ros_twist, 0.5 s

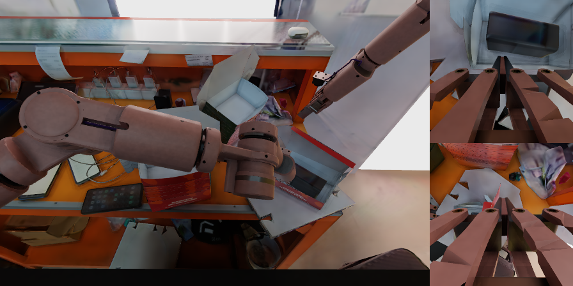R 509 -243 227, 34 25 -91, 80 -59 14, 0. L 391 -187 87, 35 -38 -86, -59 -80 12, 0. Base. Head 0 46. Camera 58 0 575, 69 0 -72, 0 -100 0

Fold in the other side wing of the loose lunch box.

right_twist: {linear: {x: 0.035, y: 0.016, z: -0.007}, angular: {x: -0.10, y: 0.08, z: 0.02}}
right_gripper: {position: 0.000}
left_twist: {linear: {x: 0.000, y: 0.000, z: 0.000}, angular: {x: 0.00, y: 0.00, z: 0.00}}
left_gripper: {position: 0.000}
cmd_vel: {linear: {x: 0.000, y: 0.000}, angular: {z: 0.000}}
head: {pan: 0.00, tilt: 0.00}
